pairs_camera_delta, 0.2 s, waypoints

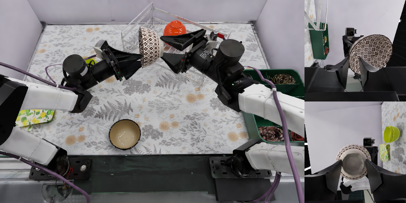R 38 -164 576, -72 -61 34, -7 55 83, 56. L -40 -130 604, 85 -50 14, -21 -56 -80, 25. Camera 706, 0 -50 -87

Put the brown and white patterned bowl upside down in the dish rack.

R: position x=+8 y=-6 z=-5 rotation rx=+1.5 ry=-0.9 rz=+1.1 grip=-41 | L: position x=-6 y=+2 z=+2 rotation rx=-0.3 ry=-0.1 rz=+0.1 grip=+6
